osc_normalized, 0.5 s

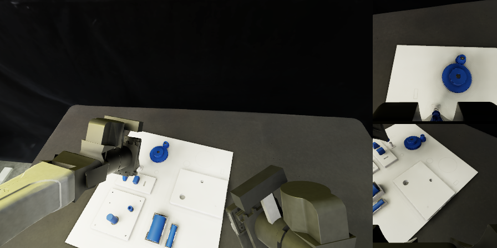R 302 -132 102, 55 41 -73, 60 -80 -1, 50. L 437 171 51, 63 -9 -77, -14 -99 0, 10. Camera 198 -25 569, 62 9 -78, 10 -99 -3

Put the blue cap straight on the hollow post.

[-0.003, 0.001, -0.001, 0.000, 0.004, -0.002, -0.36, -0.003, -0.003, -0.003, 0.000, 0.000, 0.000, 1.00]
